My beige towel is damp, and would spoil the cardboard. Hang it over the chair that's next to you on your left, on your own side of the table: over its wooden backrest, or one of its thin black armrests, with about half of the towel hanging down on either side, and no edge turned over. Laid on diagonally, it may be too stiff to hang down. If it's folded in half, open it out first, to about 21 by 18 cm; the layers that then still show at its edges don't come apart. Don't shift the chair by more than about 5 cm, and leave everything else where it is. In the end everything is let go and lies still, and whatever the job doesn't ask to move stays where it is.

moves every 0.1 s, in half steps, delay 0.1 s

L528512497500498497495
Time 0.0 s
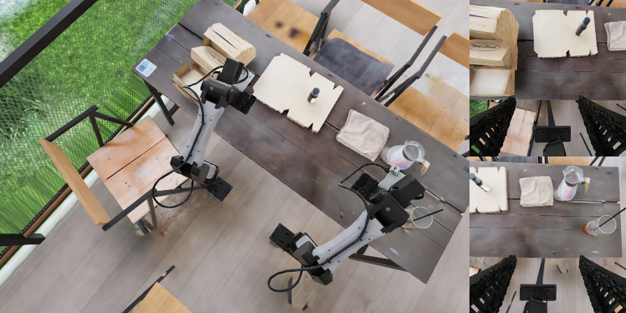C575 R615731291529588538580500440094 L506732375530588537582497442094

L555524494502498496495
L578534495504496492500
L557516503507494490500
L557508510510488487500
L564506510514488485500
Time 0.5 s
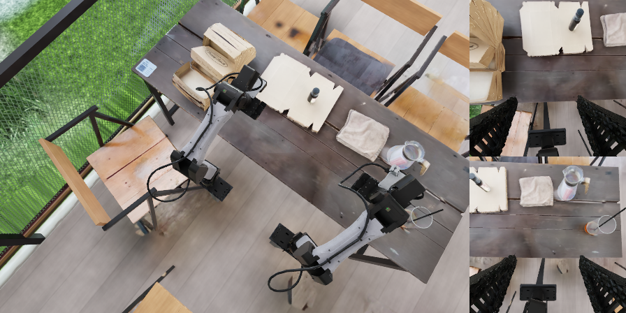C575 R615731291529588538580500440094 L516739372531589534581495441090

L582516504512490486500
L560510508510490487500
L560506513512488486491
L568514514511488484491
L585526507509490486495
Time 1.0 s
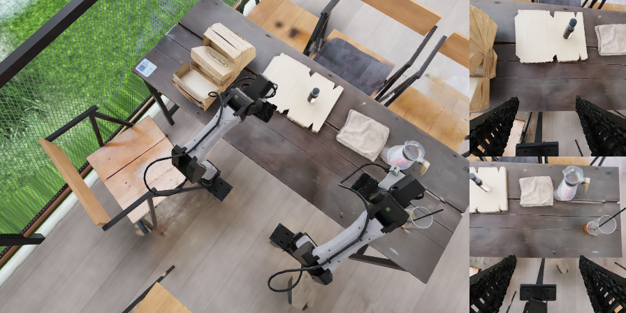C575 R615731291529588538580500440094 L529744371535586538581493442082

L567520510507490490500
L568518514508488487495
L572518514509488486495
L586526509509490486500
L569520509507492490500
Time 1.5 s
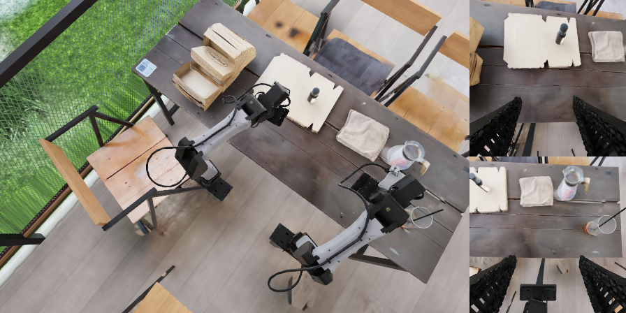C575 R615731291529588538580500440094 L543750369537584540582491443077

L568518512508490487495
L573516511509488486495
L586524506509490486500
L569520506506492488500
L569522509508490487495
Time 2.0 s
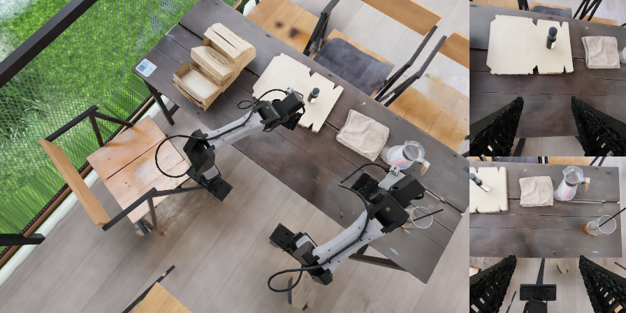C575 R615731291529588538580500440094 L556757368540582542582489444073

L572520509509490486495
L588526505509490486500
L568522504506492488500
L570518508508492487495
L577508510510490483495
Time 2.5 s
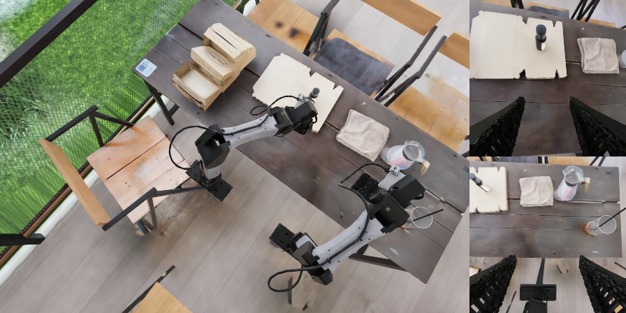C575 R615731291529588538580500440094 L567763368541580544583487446067

L594514505510492483500
L578504505508492484500
L582494509510492480500
L587486513511490477500
L603494511512492476500
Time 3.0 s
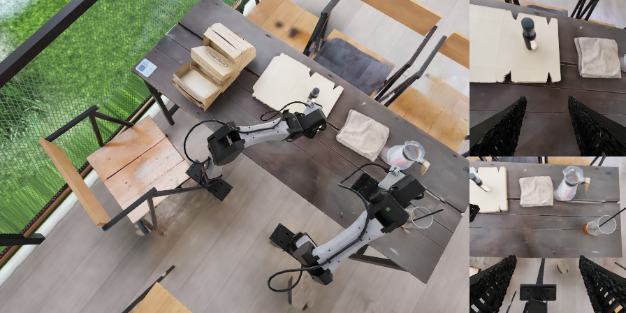C575 R615731291529588538580500440094 L579771367542578547584486448064

L582494507509492481500
L581500505510492483491
L586498509510492480491
L600502508512492479500
L579500506509492481500
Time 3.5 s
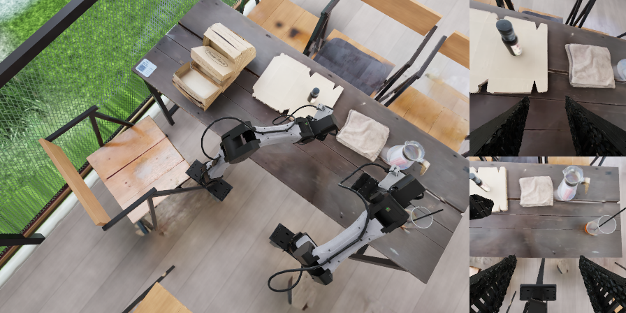C575 R615731291529588538580500440094 L593777366545574549584483449055

L578502507508492484500
L583502511507492482500
L598510512509492481500
L575510507506494485500
L570518508506494488495
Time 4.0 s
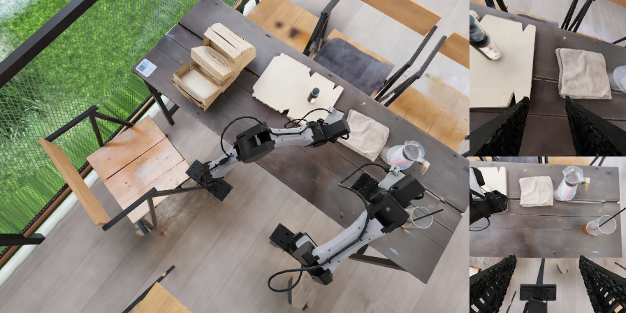C575 R615731291529588538580500440094 L607784366547571551584480450055

L572520514506494488495
L583522518506494485500
L566522511506496488500
L554522510506496491500
L550514510506496491500
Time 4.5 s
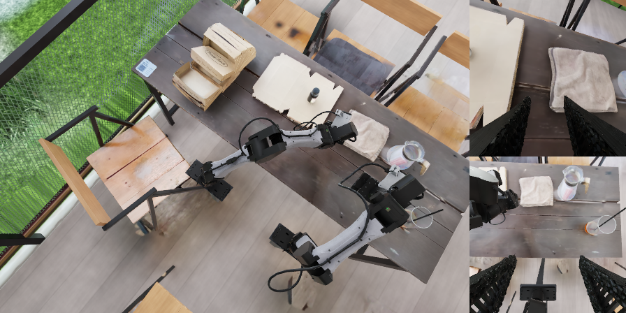C575 R615731291529588538580500440094 L616792368548570552585479451051

L552506514506496488500
L544508512506496491500
L537508510504496492500
L533506508504496492500
L528504507505496494500
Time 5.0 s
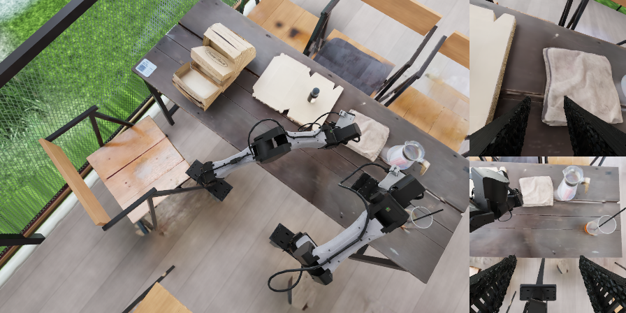C575 R615731291529588538580500440094 L622795370550569553584477451051

L525506507504496495500
L526506508504498495500
L526508505504498495500
L521506505
L515504504
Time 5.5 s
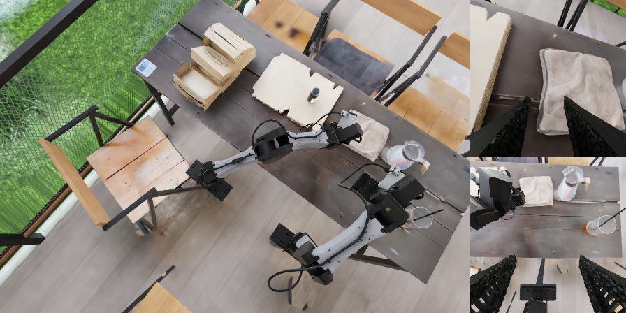C575 R615731291529588538580500440094 L625797371550568554584477451051

L512500503
L512498503
L512498503
L512498503
L510498503
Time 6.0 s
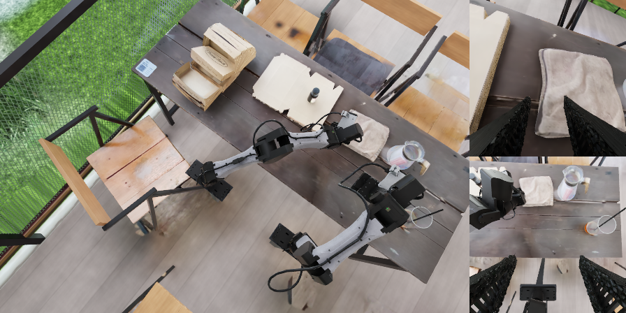C575 R615731291529588538580500440094 L626797371550568554584476451051

L506498501
L504498499
L503496498
L505496496
L504496499
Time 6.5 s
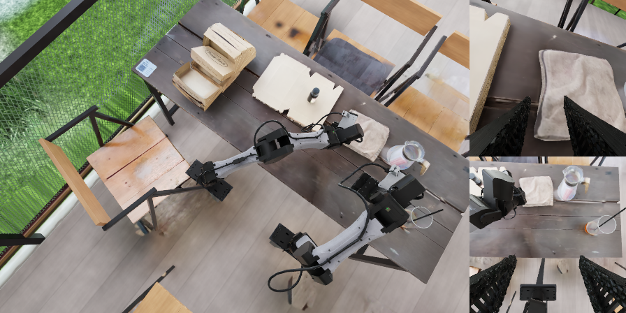C575 R615731291529588538580500440094 L626797371550567555584477451051

L503498500
hold
hold
hold
hold
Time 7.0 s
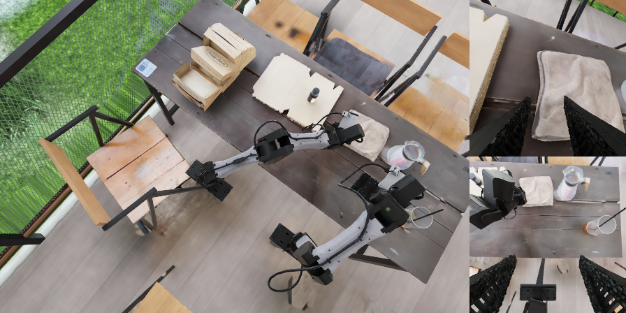C575 R615731291529588538580500440094 L627797371551566555584476451051

L498508501
L496514501
L496518501
L491524502
L487534500
L484540499498500507500
L484542499498500507500
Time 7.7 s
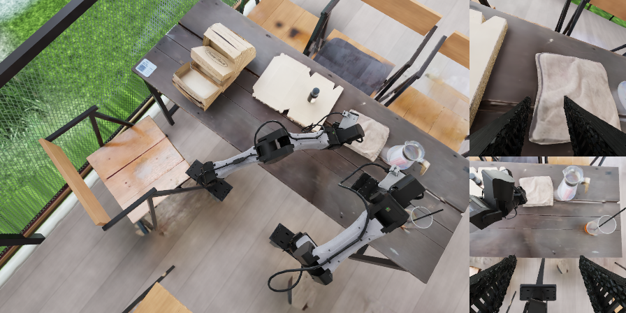C575 R615731291529588538580500440094 L628797371552565556583474451051

L486540501498500507500
L486542501498500507500
L484544499498500507500
L484548499498500507500
L484546499498500507500
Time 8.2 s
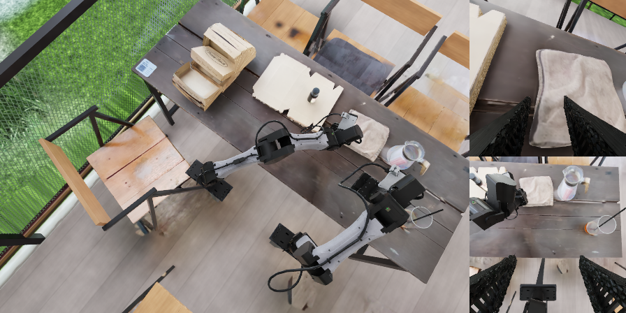C575 R615731291529588538580500440094 L628800371552565556583474451051

L486544501498500507500
L484544499498500507500
L484542499498500507500
L484544499498500507500
L484548499498500507500
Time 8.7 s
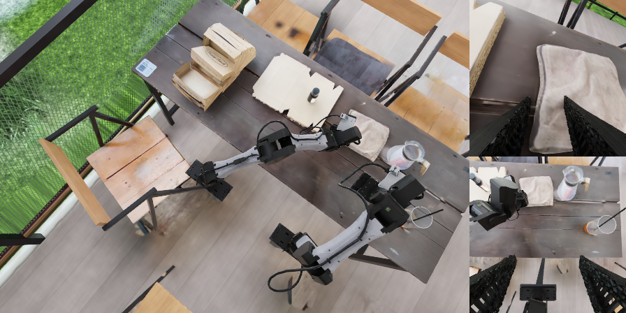C575 R615731291529588538580500440094 L628802371553564556583474451051

L482550499499500508500
L479558498497500510500
L478564497497500512500
L476568495495500514500
L474574495494500515500
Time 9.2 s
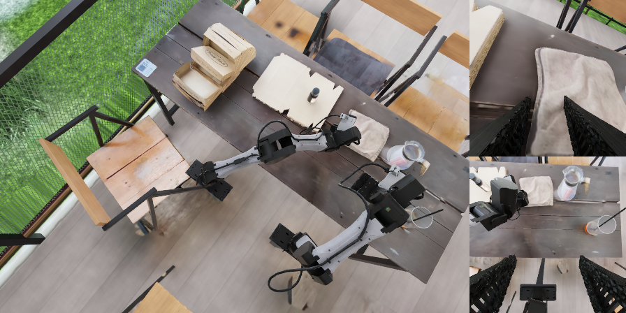C575 R615731291529588538580500440094 L629802372555561557583471451051

L472580493495502516500
L500500500500500500500
L500500500
hold
hold
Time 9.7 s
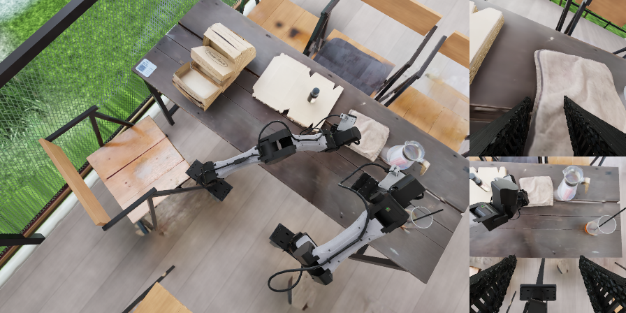C575 R615731291529588538580500440094 L630801373556559558582470452051

L496504498
L496510498495502514494
L496514498491504524494
L493514498492502523460
L482520493491502522460
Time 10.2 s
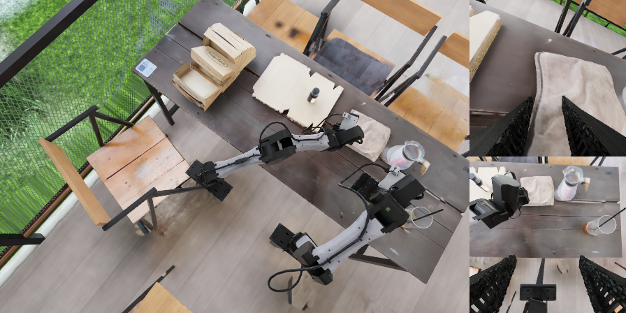C575 R615731291529588538580500440094 L633799373554561558583472452026

L476530491491504519474
L480528493494504515492
L485522494494504509493
L488520494494504509493
L489518496496502508493
